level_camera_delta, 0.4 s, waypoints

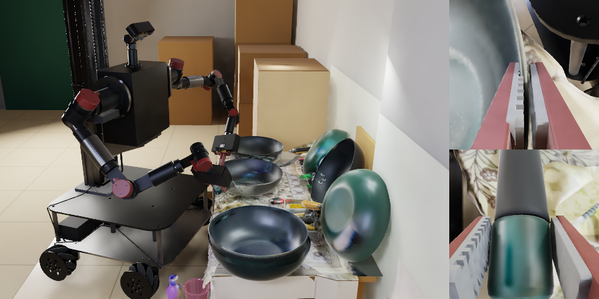R -19 776 1658, 27 80 54, 90 -1 -43, 31. L -18 829 2046, -22 73 -64, -76 28 58, 3. Camera 909, 0 34 94, 100 0 0

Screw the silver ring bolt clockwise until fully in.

R501500499500500500511 L502499501500499500497
